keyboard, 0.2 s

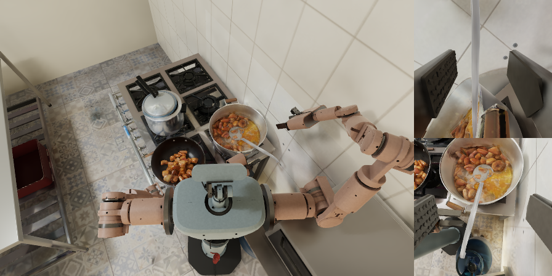R 367 925 629, -39 83 41, 81 10 58, 82. L 267 1187 571, 83 6 55, 29 80 -53, 46. Camera 1391, -1 86 51, 100 2 0

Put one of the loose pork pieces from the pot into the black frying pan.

L> d17 f2 w12 x11
